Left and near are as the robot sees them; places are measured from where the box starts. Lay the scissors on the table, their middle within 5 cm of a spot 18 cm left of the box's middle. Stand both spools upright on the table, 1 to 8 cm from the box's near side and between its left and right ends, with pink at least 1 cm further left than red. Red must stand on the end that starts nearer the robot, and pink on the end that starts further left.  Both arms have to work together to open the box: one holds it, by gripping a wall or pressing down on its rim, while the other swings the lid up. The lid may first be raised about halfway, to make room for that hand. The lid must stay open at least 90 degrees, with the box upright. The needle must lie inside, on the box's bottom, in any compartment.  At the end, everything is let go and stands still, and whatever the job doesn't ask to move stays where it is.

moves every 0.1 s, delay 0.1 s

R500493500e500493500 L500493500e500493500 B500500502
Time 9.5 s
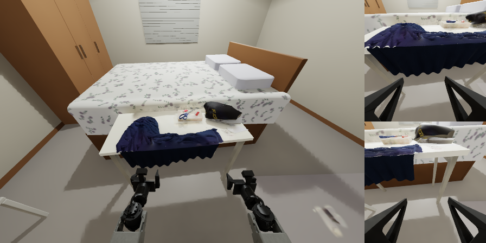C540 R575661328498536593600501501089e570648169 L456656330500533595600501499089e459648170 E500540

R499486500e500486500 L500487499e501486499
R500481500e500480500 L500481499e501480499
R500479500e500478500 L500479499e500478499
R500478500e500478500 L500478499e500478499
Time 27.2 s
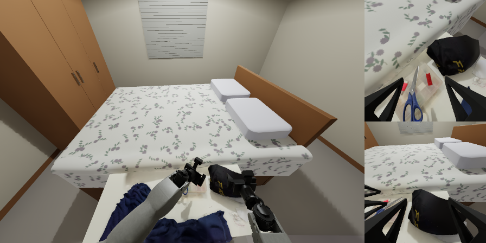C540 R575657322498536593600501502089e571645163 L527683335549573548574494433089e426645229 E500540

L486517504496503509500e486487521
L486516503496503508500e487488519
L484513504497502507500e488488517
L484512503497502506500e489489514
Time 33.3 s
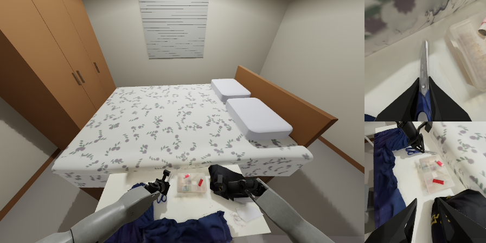C540 R549684312432571519525498597044e633635205 L473718331521586547591501458020e396626231 E500540

R494507501497487496494 L499500503
R498501507499492497494 L499499503
R499497506501496498500 L499499503
R500497505 L499500503
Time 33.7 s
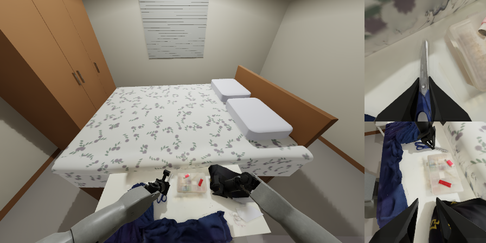C540 R547687312433574507510501599038e634634212 L473718331521586547591501458020e396626231 E500540

R500499501 L499500502
L500499503
L499499503
L499499502
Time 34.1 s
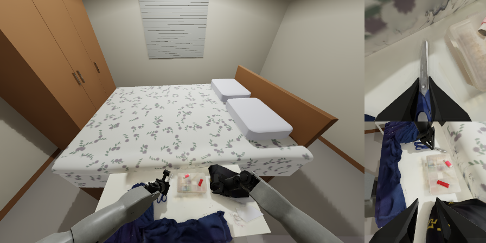C540 R546687312433574507510500599038e634634214 L473718331521586547591501458020e396626231 E500540

L499499502
L499499503
L499499503
L500499502
L500499502
L499500502
L499499503
R497500504499493501500 L499499502500500500517
R494501509497485502500 L499499502500500500518
R493499518498482502500 L499499503500500500513
R495494523500487501500 L498500501
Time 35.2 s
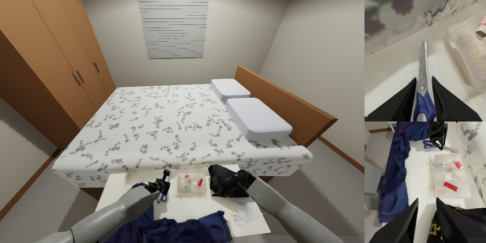C540 R545690311432573490491505599038e632634221 L474718331522585547591500458035e396626231 E500540

R493494521500486501500
R493497513499487501500
R490501514498483502500 L499488500
R487499518497476503500 L499478500
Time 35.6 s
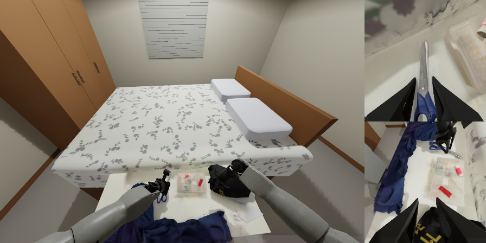C540 R543690316435572475471507595038e627634236 L473717332521586547591501458035e395626231 E500540

R485499525496473503500 L502464498
R483495530497471504500e463488569 L498459496501501499500
R482495530497469504500e460482573 L496470494503513496493
R484497530496466503500e452477576 L495483492505524493493
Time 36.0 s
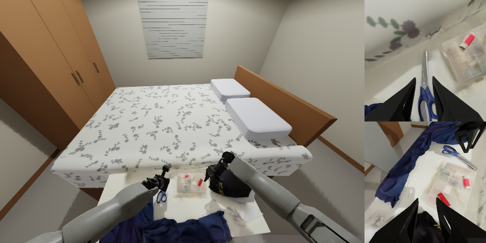C540 R538691322444567452442509581038e617633252 L475703332528583548588498452033e390620231 E500540

R486500531495463503500e452463586 L486490492505527494489
R485500533495460504500e452440601 L483487497506526494493
R487511530497467503500e451446587 L485485499507525493490
R494522531499474501500e448454575 L487486497507526492493
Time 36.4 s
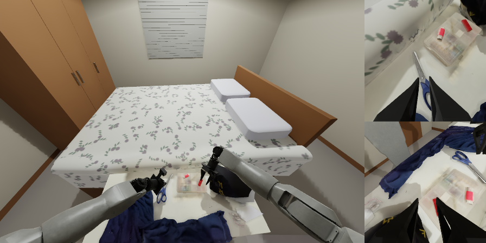C540 R534694324457562435422510562038e607627269 L471700328554575538561496421018e381610232 E500540

R502525531500481500500e452461562 L488489493505526493491
R505524529501487499500e458468548 L488490493505526493495
R505513525502492499500e470474536 L490490495505522493500
R502501520503497499500e484480523 L492491498505518494500
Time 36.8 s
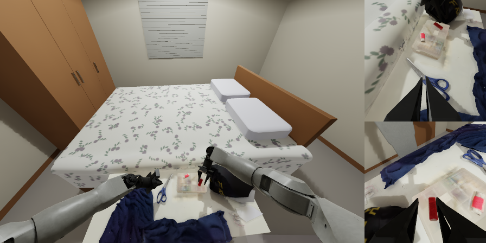C540 R534704328469562427413512547038e597619282 L467696325574564519525499403007e378604235 E500540

R497492514 L496493497503513496495
R498493506 L498496496501510498495
R500497501 L500497496500505499500
Re500494504 L501498498
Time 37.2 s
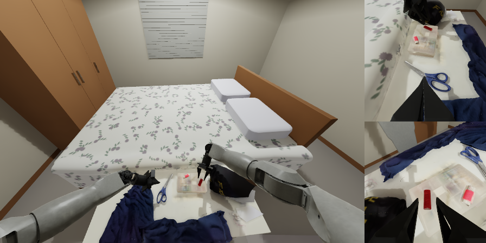C540 R534702332468563429413510548038e595616286 L464695324577562512514501401000e378604236 E500540

Re499495504 L502498498
R500498501 L502498497
R498496503 L503498497
L503499497
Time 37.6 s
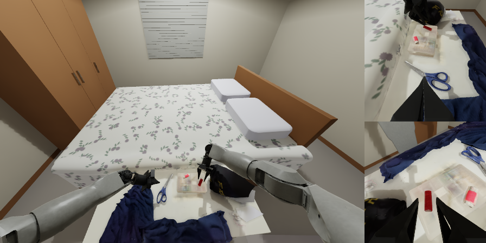C540 R533702332468563429413510548038e595615286 L464695324577562512514501401000e378604237 E500540

L502499498
L502499498
L501498499
L501499499
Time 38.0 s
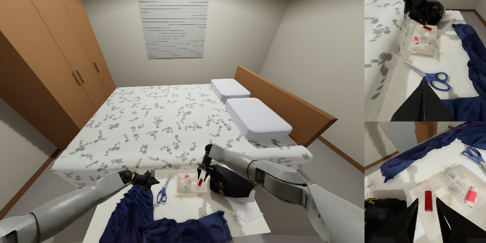C540 R534702331468563429413510548038e595615287 L465695324577562512514501401000e378604237 E500540

hold
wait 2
R501505500
R501509501
R501510500
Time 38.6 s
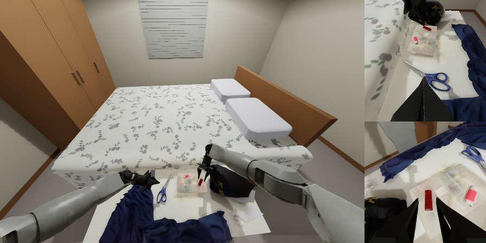C540 R535704332468563429413510549038e594615287 L465695324577562512514501401000e378604237 E500540

R498508499
R499508497e493497504
R500508497e493497504
R501506500
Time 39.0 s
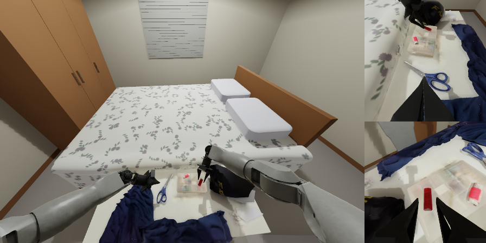C540 R534708331468562429413511548038e591615287 L465695324577562512514501401000e378604237 E500540

R500505502
R500503501
hold
hold
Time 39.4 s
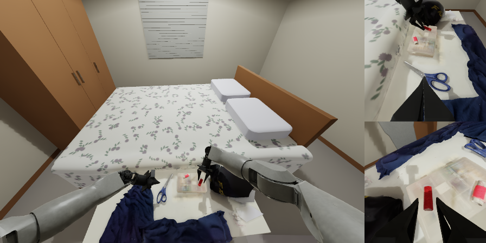C540 R534709332468563429413511548038e589616288 L465695324577562511514501401000e378604237 E500540

hold
hold
hold
hold
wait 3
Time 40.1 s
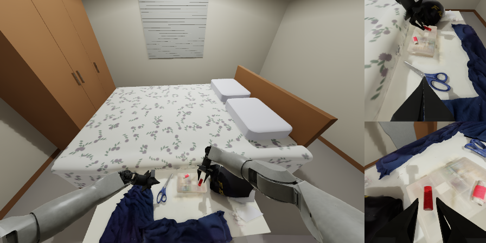C540 R534709332468563429413511548038e589616288 L465695324577562511514501401000e378604237 E500540

hold
hold
R501499500500500500495
R501500500500500500495
R500499500500500500492
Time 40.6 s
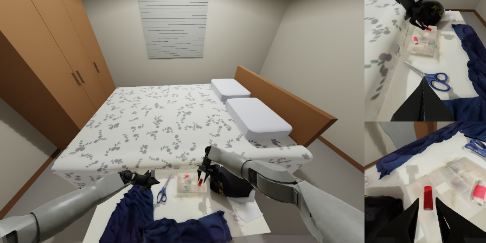C540 R534709332468563429413511548033e589616288 L465695324577562511514501401000e378604237 E500540

R500499500500500500492
R500499499499500500492
R500499499499500500492
R499499500500500500492
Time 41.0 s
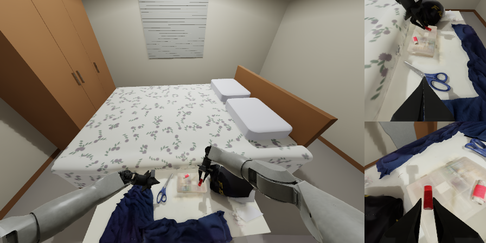C540 R535709332469563429413511548020e589616288 L465695324577562511514501401000e378604237 E500540

R499499499500500500492
R500499499500500500492
R500499500500500500495
R500499500500500500495
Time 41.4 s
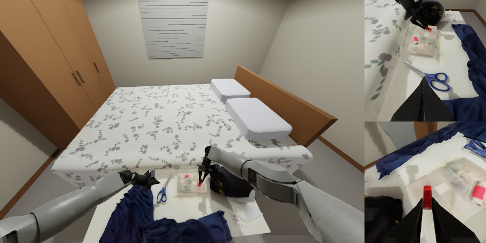C540 R534708332468563429413511548019e589616288 L465695324577562511514501401000e378604237 E500540

R500499500500500500506
hold
R500483500
R500466500
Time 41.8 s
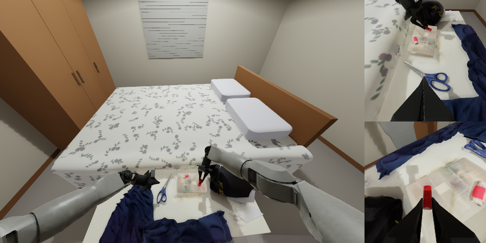C540 R533707330469562428413511547019e592614288 L465695324577562512514501401000e378604237 E500540

R500464497505499498500
R500466500511499497500
R497477494518496495500
R495489489524494493500
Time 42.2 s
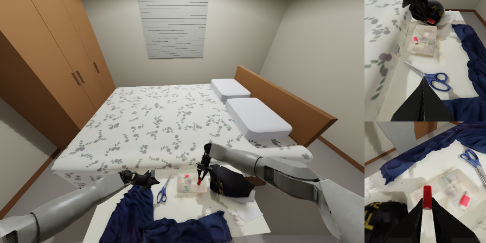C540 R531696330473573438412508548019e606608288 L465695324577562511514501401000e378604237 E500540

R491494485526493492500
R487495482526493492500e525500486
R487495482525493493500e519508483
R485498478524494494500
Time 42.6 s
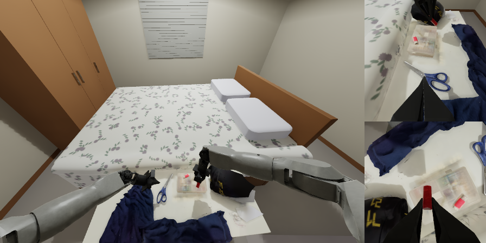C540 R525694324489596474408500540019e618605284 L465695324577562511514501401000e378604237 E500540

R487502475524494492500
R487500478524494492500e504513486
R484496482525493493500e499519484
R483499478524494494500
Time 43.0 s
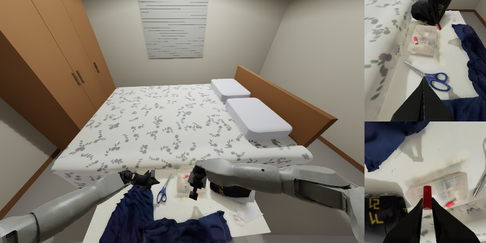C540 R521694319500600508406497533019e619609280 L465695324577562511514501401000e378604237 E500540

R484501474523494493500
R481499477524493493500e487524486
R479496483525493493500e483529481
R480500479526494493500e481530480
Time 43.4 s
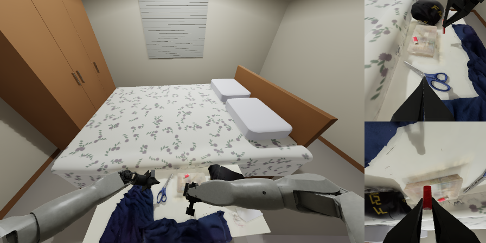C540 R517694313509590543403498524019e615616276 L465695324577562511514501401000e378604237 E500540

R484514476520494494500
R485523478513495496500
R492526492506499498500e488527473
R496527501e494528466
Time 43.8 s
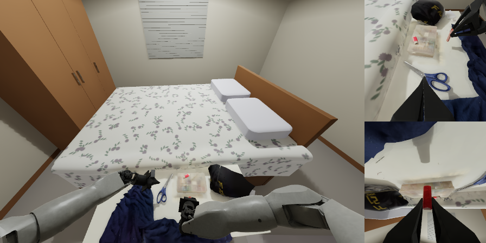C540 R511702306511578562402499518019e609627268 L465695324577562512514501401000e378604237 E500540

R501526502e498524466
R505528493
R503520488
R500508497e500512479
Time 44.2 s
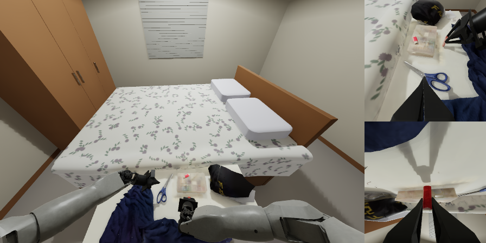C540 R512710304512578562402500518019e608633260 L465695324577562511514501401000e378604237 E500540

R499504501e500512477
R501508497
R502510489
R501504495
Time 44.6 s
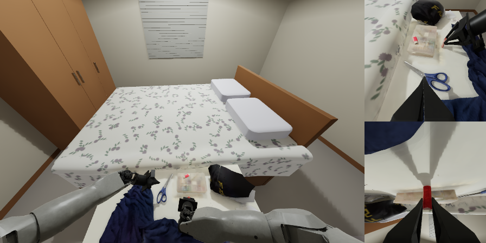C540 R512710307512577563402499519019e607636255 L465695324577562511514501401000e378604237 E500540

R501502498
R501502497
R501502497
R501502498
R501502498
R501502497
R501502498
R500501498
R501501498
R501501498
R501501498
R500501498
hold
R500501498
hold
R501501498
R501499498
R501497499
R500497498500499500517
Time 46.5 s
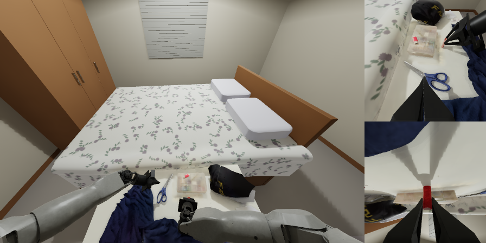C540 R512710307512577562402499519019e607636254 L465695324577562511514501401000e378604237 E500540

R499498499500499500517e501503493
R500496502502500500511e501503492
R499493505503500501500
R499492507503500501500
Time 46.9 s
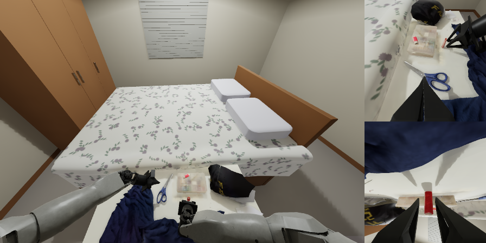C540 R512713303512579560402501518035e608637253 L465695324577562511514501401000e378604237 E500540

R499492508
R499494506
R499496502
R499498500
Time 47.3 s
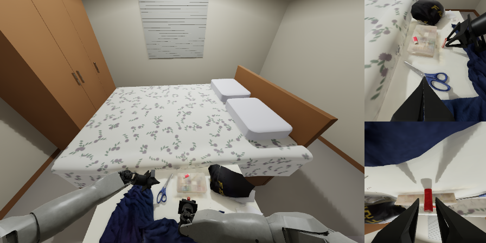C540 R512711305511578561402500518035e608637253 L465695324577562511514501401000e378604237 E500540

R500489498
R500480496
R499470496
R498465498e506498496
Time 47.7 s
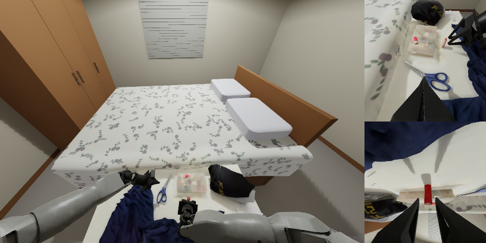C540 R511705302511578561402500518035e609637253 L465695324577562511514501401000e378604237 E500540

R499472508493505506500e505499495
R500485514485510511500
R502496517481512513500
R502498521481513514500
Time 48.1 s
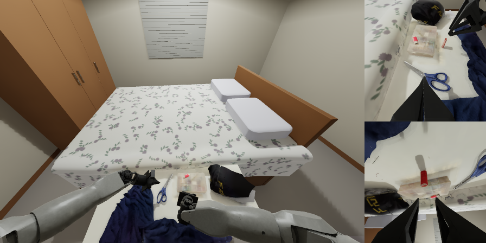C540 R510696309506589546405491531035e610636253 L465695324577562511514501401000e378604237 E500540

R503499522481514514500
R502500521480513513500
R500500520480513514500
R499500521480513514500
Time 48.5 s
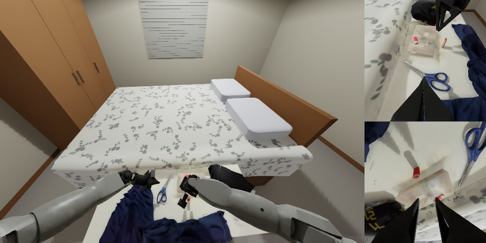C540 R512695319493598519417484553035e609635255 L465695324577562511514501401000e378604237 E500540

R497499520480513514500
R498500520480513514500
R497500521480513515500
R498500521479513515500
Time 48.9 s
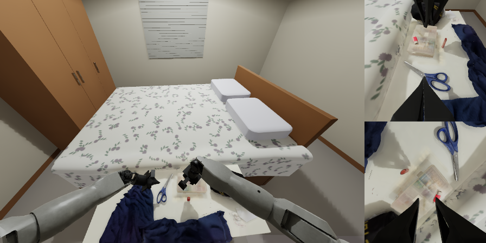C540 R511693329473596494432486572035e604636257 L465695324577562511514501401000e378604237 E500540

R498500521479514514500
R497499521480514514500
R496499520480513515500
R495500519480513515500
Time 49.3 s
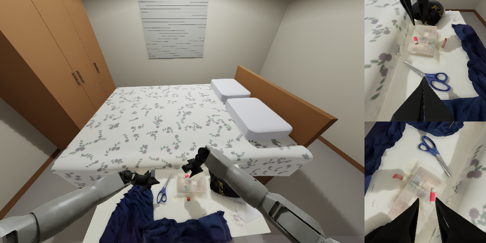C540 R511693339448581472453500588035e595637261 L465695324577562511514501401000e378604237 E500540

R496513514488508509500
R496525508496502503500
R496525501e491497507
R495519499e494497505
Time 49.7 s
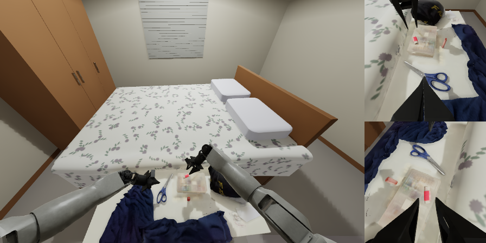C540 R511700342442576470457503590035e590636264 L465695324577562511514501401000e378604237 E500540

R499508499
R501500503
R499496503
R499497502
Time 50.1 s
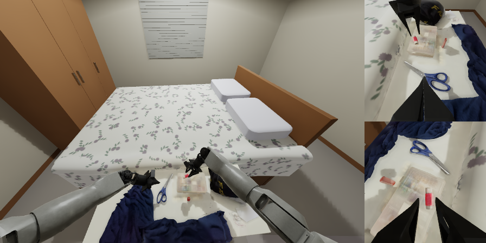C540 R510703341443576469456504590035e589636264 L465695324577562511514501401000e378604237 E500540

R499498501
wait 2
R500504501
R500508502500499500500
R501510502
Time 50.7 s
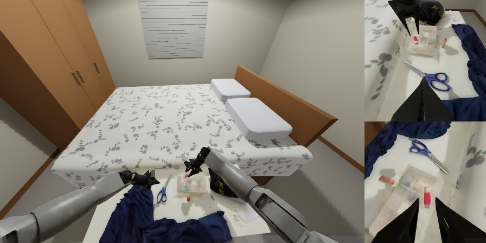C540 R511704342442576469456504590035e588636265 L465695324577562511514501401000e378604237 E500540

R499508502500499500500
R499506501
R499506500
R499507499
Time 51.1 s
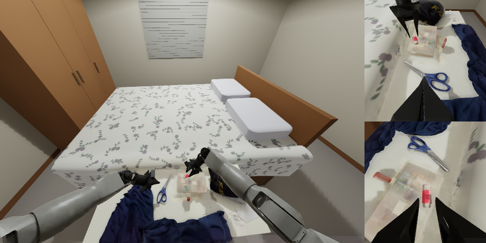C540 R511707343442575469456503590035e586636266 L465695324577562511514501401000e378604237 E500540

R499508499
R499505499
hold
R499502499
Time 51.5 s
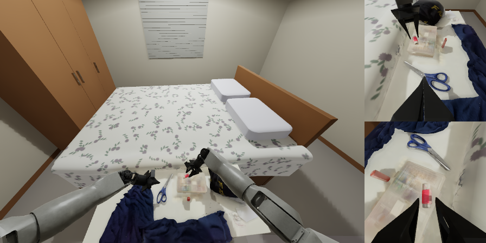C540 R511708343442575468455503589035e585636266 L465695324577562511514501401000e378604237 E500540

R500502499
R500502500
R499502500
hold
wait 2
